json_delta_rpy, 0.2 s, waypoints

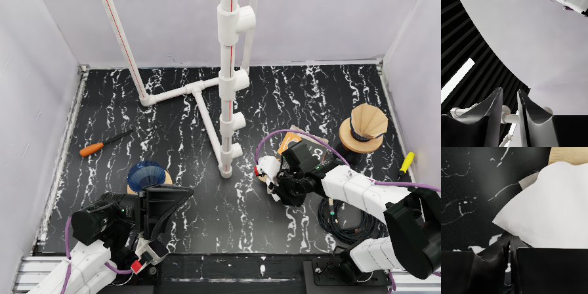R 197 -143 35, 14 41 -90, 91 -41 -5, 0. L 77 104 360, -21 -93 28, 51 -35 -78, 17. Camera -171 20 976, 50 2 -86, 1 -100 -2

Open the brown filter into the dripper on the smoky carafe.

{"right": {"position": {"x": 20.4, "y": 4.6, "z": 7.7}, "rotation": {"roll": 1.0, "pitch": -3.1, "yaw": -0.8}}, "left": {"position": {"x": -0.2, "y": 0.0, "z": 0.1}, "rotation": {"roll": 0.0, "pitch": 0.0, "yaw": -0.1}, "grip": 0.20}}
